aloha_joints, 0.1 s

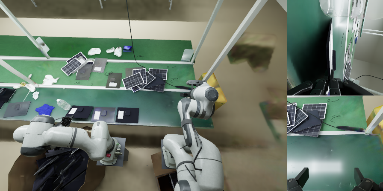R joints -5 -63 -8 -161 -3 126 -9, 347 -347 409, 47 -1 -88, -1 -100 0, 88. L joints 96 41 -10 -117 -56 105 55, 247 700 61, 84 -41 -34, 37 0 93, 5. Camera -132 -33 1265, 47 3 -88, 5 -100 -1
[1.683, 0.722, -0.176, -2.035, -0.972, 1.832, 0.965, 0.06, -0.081, -1.095, -0.148, -2.810, -0.055, 2.197, -0.165, 1.00]

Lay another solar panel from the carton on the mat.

[1.683, 0.721, -0.175, -2.037, -0.975, 1.839, 0.962, 0.22, -0.081, -1.095, -0.148, -2.810, -0.055, 2.197, -0.165, 1.00]
